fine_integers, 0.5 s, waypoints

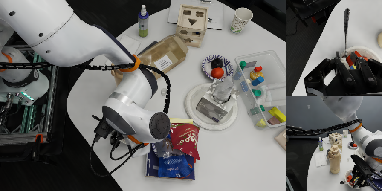R 375 -232 97, -43 26 -86, 51 86 0, 36. Camera 468 -476 909, 3 43 -90, 100 -6 0
37456,-23153,9719,-6936,-25341,-1864,3559

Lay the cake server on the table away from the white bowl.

36964,-22538,9505,-6778,-25358,-1792,3585
